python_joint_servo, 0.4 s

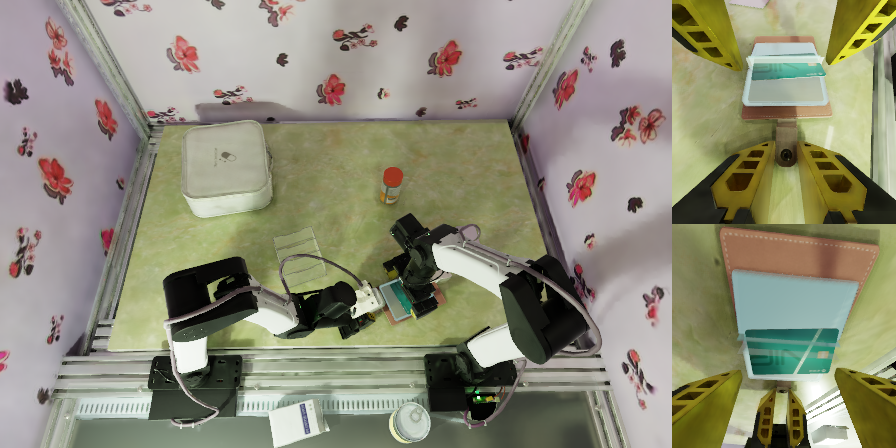R joints 30 83 42 -48 -10 94, 174 -169 40, -7 16 -99, -89 -46 -1, 92. L joints -72 106 35 31 -1 -1, 140 -84 13, 27 -71 -65, -94 -35 0, 20. Camera -170 0 972, 50 -1 -87, -1 -100 0
right.servo_j([0.524, 1.445, 0.737, -0.836, -0.167, 1.637])
right.gripper.move(0.092)
left.servo_j([-1.258, 1.858, 0.618, 0.536, -0.016, -0.013])
left.gripper.move(0.020)

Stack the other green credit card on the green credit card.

right.servo_j([0.516, 1.460, 0.732, -0.839, -0.199, 1.630])
right.gripper.move(0.093)
left.servo_j([-1.258, 1.858, 0.618, 0.536, -0.016, -0.014])
left.gripper.move(0.016)
